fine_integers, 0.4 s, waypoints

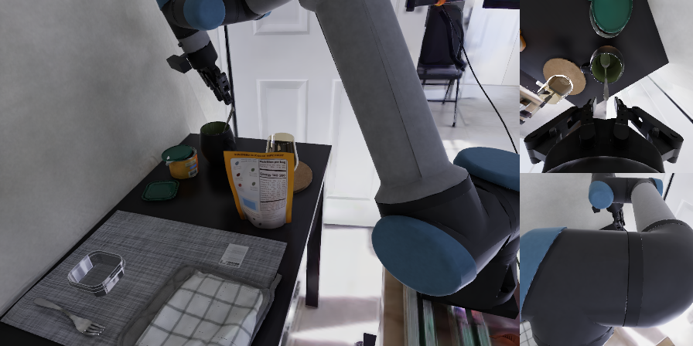R 596 -352 193, -24 -24 -94, 79 -61 -5, 37. Camera 173 506 536, 30 -79 -54, -94 -32 -6
59593,-35206,19298,26801,13255,-4983,3749

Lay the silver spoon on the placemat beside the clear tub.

58368,-36625,14263,26604,13571,-4962,3758
